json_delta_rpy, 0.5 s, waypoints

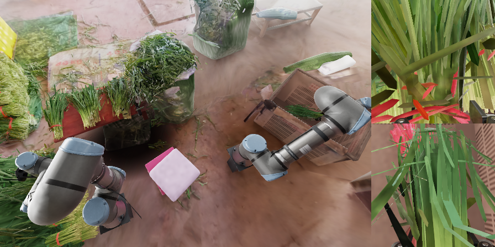R 49 -1156 187, 31 14 -94, 40 -92 -1, 59. L 302 687 318, 6 26 -96, 98 -22 0, 66. Camera -183 61 1347, 44 -19 -88, -39 -92 0

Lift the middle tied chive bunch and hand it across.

{"right": {"position": {"x": -0.5, "y": 1.6, "z": -105.5}, "rotation": {"roll": 0.0, "pitch": -0.2, "yaw": -0.5}, "grip": 0.24}, "left": {"position": {"x": -0.9, "y": -2.5, "z": 2.4}, "rotation": {"roll": -0.1, "pitch": 0.1, "yaw": 0.4}, "grip": 0.07}}
